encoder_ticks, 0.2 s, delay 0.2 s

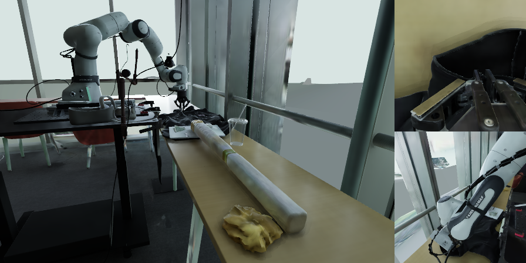R joints 38 64 -9 -82 13 144 113, 589 350 50, -1 -1 -100, 100 0 -1, 13. Camera 258 -1316 372, 25 93 -28, 96 -26 0
2484,2776,1948,1114,2194,3689,3339,13

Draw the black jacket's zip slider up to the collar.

2481,2776,1949,1114,2194,3694,3334,0
